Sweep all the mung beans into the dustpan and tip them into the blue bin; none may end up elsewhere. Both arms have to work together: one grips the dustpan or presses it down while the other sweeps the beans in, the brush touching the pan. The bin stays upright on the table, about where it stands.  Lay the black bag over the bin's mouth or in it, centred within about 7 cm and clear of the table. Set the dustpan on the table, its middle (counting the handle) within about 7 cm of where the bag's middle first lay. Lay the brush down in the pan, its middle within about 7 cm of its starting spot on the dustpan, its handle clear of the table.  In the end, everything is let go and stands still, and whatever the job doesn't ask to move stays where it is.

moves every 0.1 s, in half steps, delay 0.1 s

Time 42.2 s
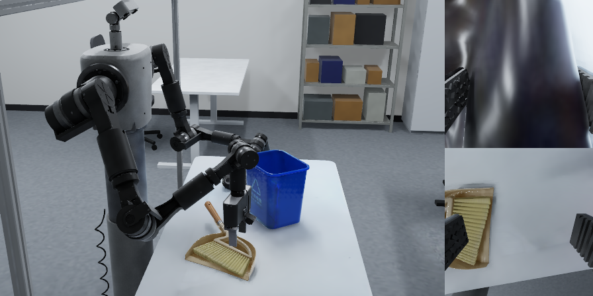C520 R513695594500600499465500406079e447662555 L562737815525583550557530423071e465683811

L500500500500500500460
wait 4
L502490502
L503478506
L509452511
L516432515
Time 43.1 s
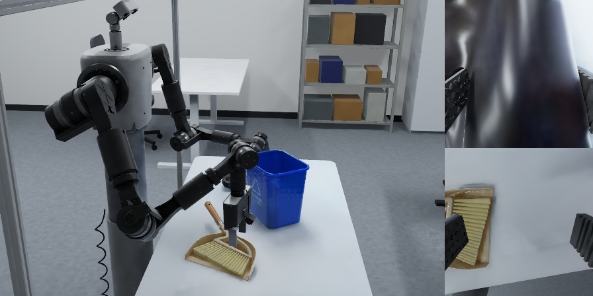C520 R513695594500600499465500406079e447662555 L562735815525583550556530423071e465683812

L518414496500508498490
L516408478500516498490
L513402452500526498490
L511398433500534498490
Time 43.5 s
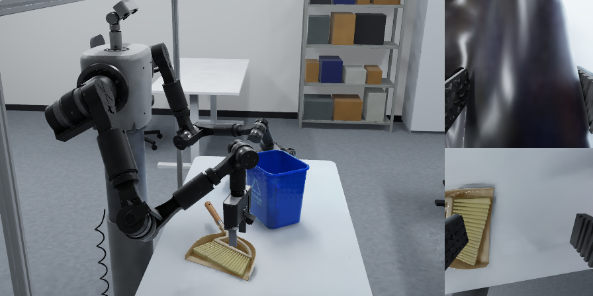C520 R513695594500600499465500406079e447662555 L564717813529583548549531419071e469681813

L510398421500538498490
L510396421500538498490e526486475
L510396421498538498490e529482469
L509398415498536498490
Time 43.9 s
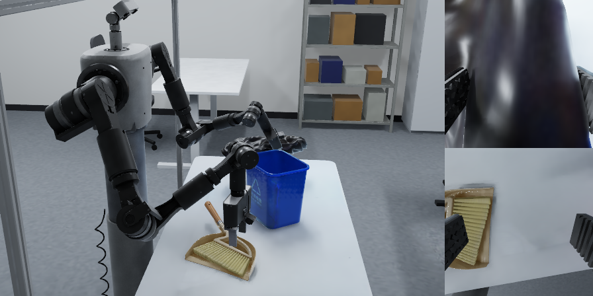C520 R513695594500600499465500406079e447662555 L566696799541582540525532408071e474678811

L509404411498534498490
L508408405498534498490
L508414399500534498490
L507418395500534498490
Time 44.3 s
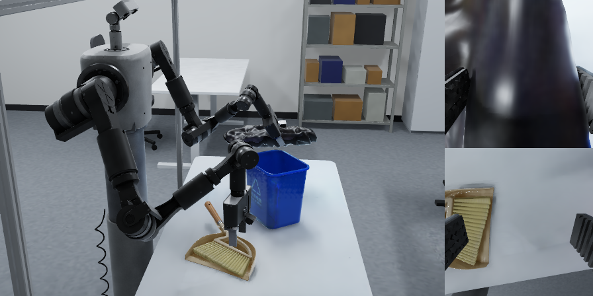C520 R513695594500600499465500406079e447662555 L567678780549583527501531405070e482672804

L503428389498532498490
L497438390498530498490
L484462383500530498490
L476484378500528498490
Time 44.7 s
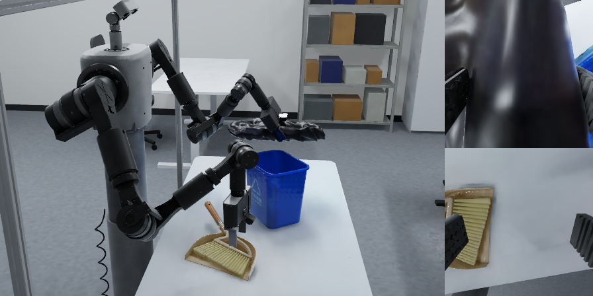C520 R513695594500600499465500406079e447662555 L567665757554583515479531407070e488665794

L467498375500526500490
L463502375500526500490
L463504375498528500490e502486462
L463506375498528500490e504482463
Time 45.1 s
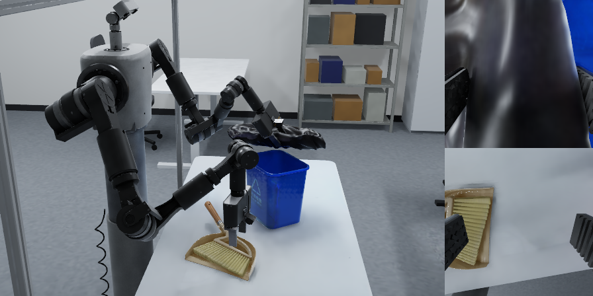C520 R513695594500600499465500406079e447662555 L560665731556583504461531413070e488663783

L468506387502524498490
L467508389500522500490
L476518420500516500490
L485526451500510500490
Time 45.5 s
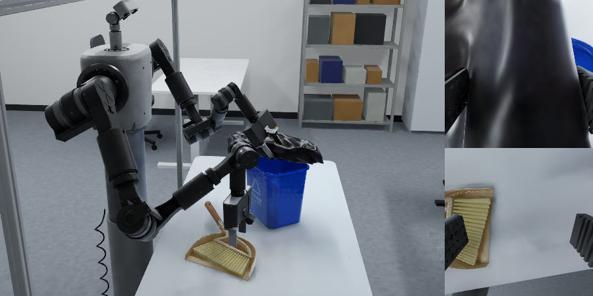C520 R513695594500600499465500406079e447662555 L554667709556583495447530420070e487661775

L492534479e499506510
L497538494e500510520
L502530504
L500520504
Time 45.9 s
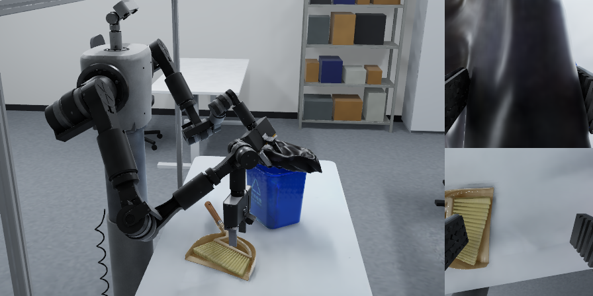C520 R513695594500600499465500406079e447662555 L552673702556583491443530423070e486661775

L500508502
hold
hold
hold
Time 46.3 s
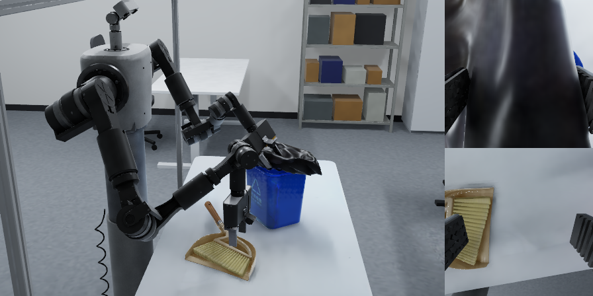C520 R513695594500600499465500406079e447662555 L552675702556583491443530423070e486662775

L500500500500500500514
L500500500500500500511
L500500500500500500507
hold
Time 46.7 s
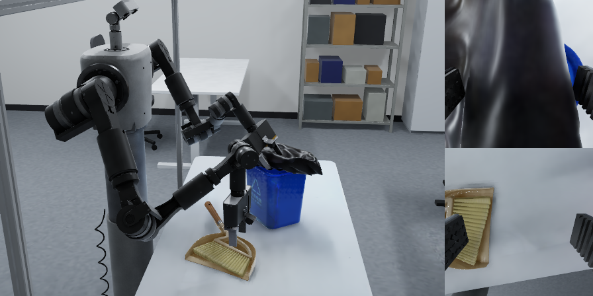C520 R513695594500600499465500406079e447662555 L552675702556583491443530423082e486662775

hold
hold
L494490501
L486480503
L470460501
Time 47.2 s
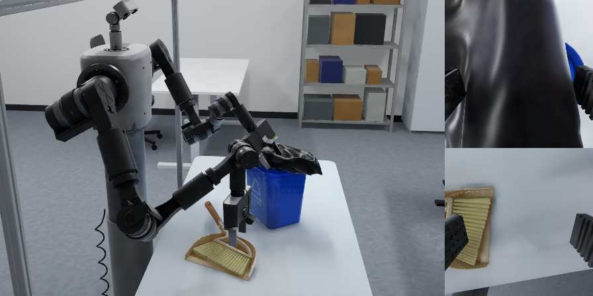C520 R513695594500600499465500406079e447662555 L551674703555583492443530423082e486662775

L458444498498502500500
L443454476492512505500
L433474457489520509500
L423498433483528514500
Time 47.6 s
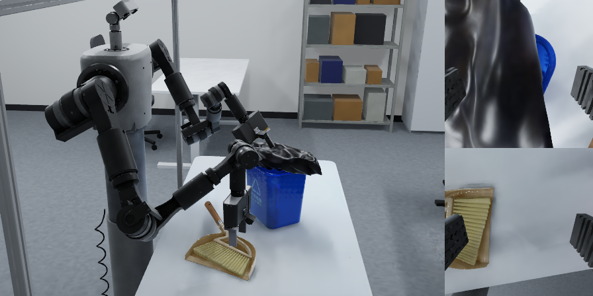C520 R513695594500600499465500406079e447662555 L544666702554583489441528424082e486661773

L415518418480536518500
L413526418480536518500
L413528418480534518500e474522503
L421550436483530514500e474532521
